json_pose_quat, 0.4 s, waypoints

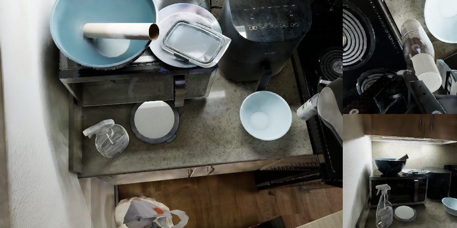R 480 -296 280, 12 -11 -99, 64 77 -1, 35. Camera 342 252 1126, 27 -10 -96, -34 -94 0
{"arm": {"position": [0.480, -0.296, 0.280], "rotation": [0.077, 0.340, 0.937, -0.032], "gripper": 0.035}}

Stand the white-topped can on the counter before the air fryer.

{"arm": {"position": [0.483, -0.298, 0.214], "rotation": [0.083, 0.336, 0.938, -0.032], "gripper": 0.000}}
